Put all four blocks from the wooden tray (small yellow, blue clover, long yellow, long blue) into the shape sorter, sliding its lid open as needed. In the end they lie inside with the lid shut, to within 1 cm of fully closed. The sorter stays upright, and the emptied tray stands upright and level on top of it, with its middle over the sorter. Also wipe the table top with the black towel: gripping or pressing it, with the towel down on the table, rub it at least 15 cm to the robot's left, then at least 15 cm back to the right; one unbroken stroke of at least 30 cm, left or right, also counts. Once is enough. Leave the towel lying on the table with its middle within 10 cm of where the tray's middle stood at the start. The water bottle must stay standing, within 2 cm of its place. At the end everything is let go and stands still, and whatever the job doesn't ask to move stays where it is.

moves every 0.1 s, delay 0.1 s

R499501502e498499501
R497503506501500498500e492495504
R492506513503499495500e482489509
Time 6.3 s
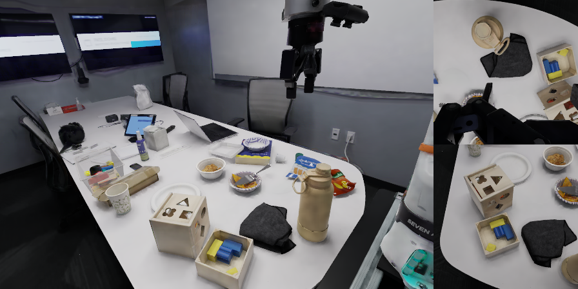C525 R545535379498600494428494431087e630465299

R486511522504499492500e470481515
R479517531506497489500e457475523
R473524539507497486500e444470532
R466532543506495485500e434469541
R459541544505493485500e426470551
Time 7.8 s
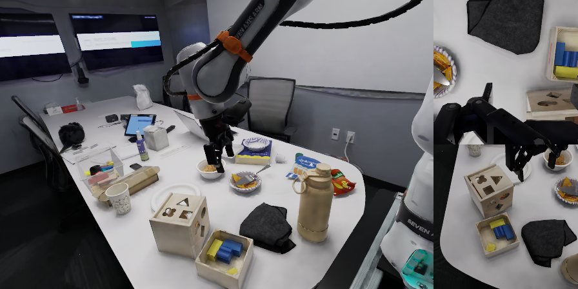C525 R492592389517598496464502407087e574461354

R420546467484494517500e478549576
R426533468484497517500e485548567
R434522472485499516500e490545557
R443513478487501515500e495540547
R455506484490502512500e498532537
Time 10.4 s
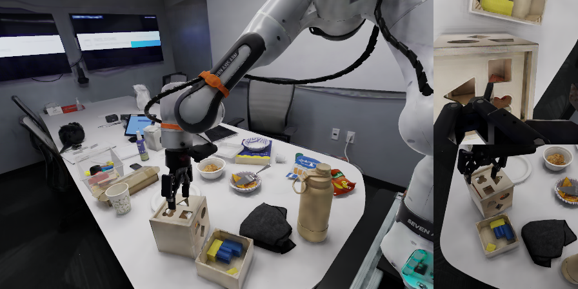C525 R459606373492596472474471408075e566483384

R499530503500499500460
R498532502500500500465
R496531501500500500474
R495527501500500500483
R495523501501500499492
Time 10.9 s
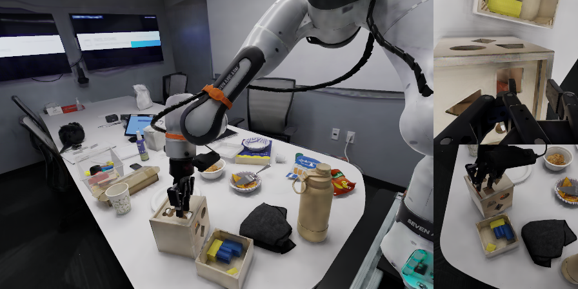C525 R460615374491595471474470408031e564487387

R495516502
R494510503
R495508506
R496508510
R497511512
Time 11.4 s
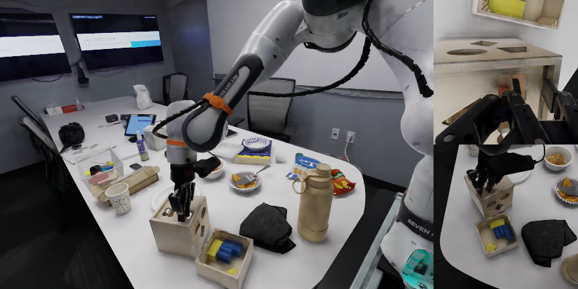C525 R460618374492595471474470408031e563489388

R498513513
R498515513500499499514
R498516512500499500514
R499519513500498500526
R500521514501498500517
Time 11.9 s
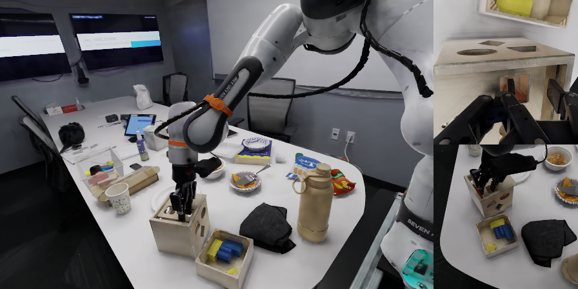C525 R461621377491595471473470409045e563490389

R499518512501498500528
R498515510501498500522
R497512508501497500527
R497510507501497499519
R498502507507497497512
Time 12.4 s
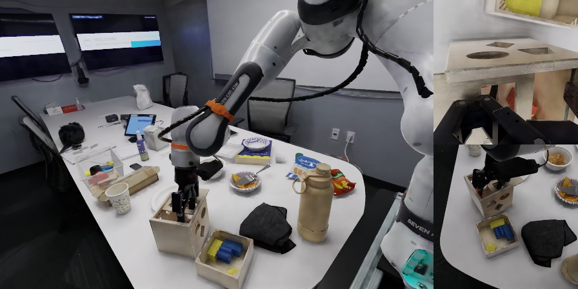C525 R461624379491595472472470409084e562492389

R498493507513497496500
R499485507518498494500
R501477507522499492500
R496478504519499493500
R493481502515499494500
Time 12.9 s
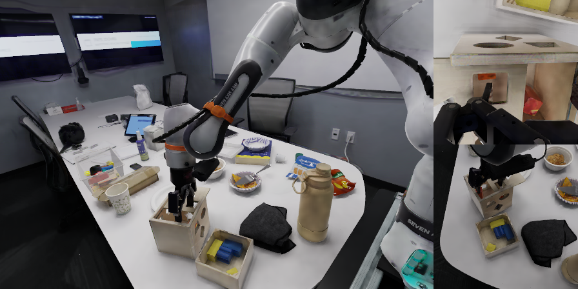C525 R459621379494599486473485405087e558488384

R489486502511500495460
R487492504508500495460
R484495505507500495460
R482496504506500495460
R480497503506500495460
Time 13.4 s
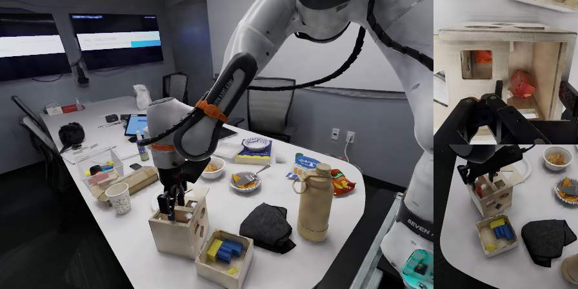C525 R453616377496600495474494404057e554485377

R478498501505500495463
R484509502504500495472
R490520503503500495481
R496527504502501496491
R499530505501501496500
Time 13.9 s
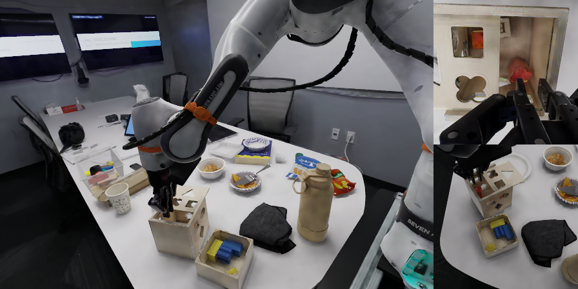C525 R448617376497600499473498404020e550486375

R498523505501500497500
R496515504
R496509507
R497506509
R498505512
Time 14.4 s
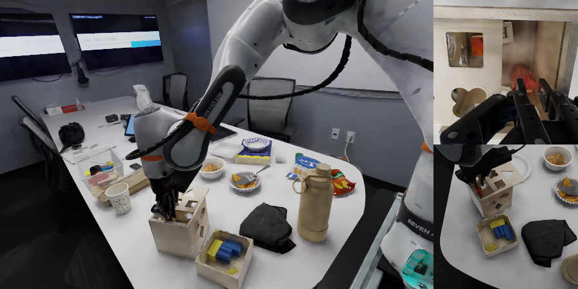C525 R449621377499600499473498404021e548490376

R500506514
R500508515501499499513
R501509515501499499513
R501511515501499499524
R502512516500498499515
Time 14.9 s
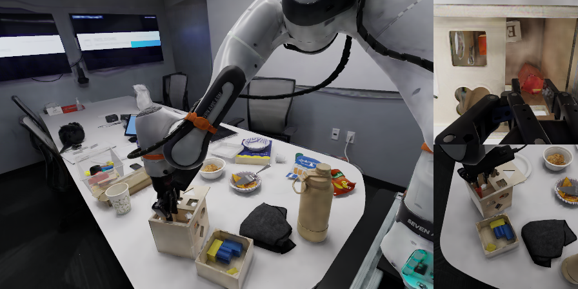C525 R450622381499600500472499404034e548490377

R502514517500498499527
R502515518500498499520
R501513515500497499525
R500511512500497499516
R499508509501497499526
